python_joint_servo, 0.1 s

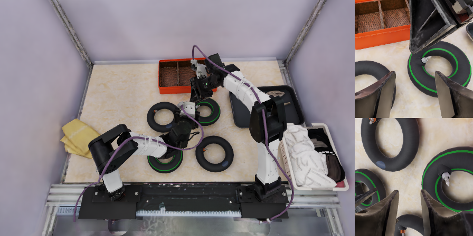R joints 25 119 104 -47 -30 3, 398 -30 141, 15 63 -76, 51 -71 -49, 31. L joints -59 102 43 49 -47 -6, 333 -6 145, 97 -20 -12, -21 -98 0, 56. Camera -160 10 979, 48 4 -88, 1 -100 -4
right.servo_j([0.431, 2.075, 1.815, -0.814, -0.523, 0.059])
right.gripper.move(0.031)
left.servo_j([-1.037, 1.777, 0.758, 0.861, -0.813, -0.112])
left.gripper.move(0.056)

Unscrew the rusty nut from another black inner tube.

right.servo_j([0.588, 2.116, 1.745, -0.578, -0.419, 0.465])
right.gripper.move(0.046)
left.servo_j([-0.854, 1.454, 0.476, 0.785, -0.476, -0.056])
left.gripper.move(0.050)
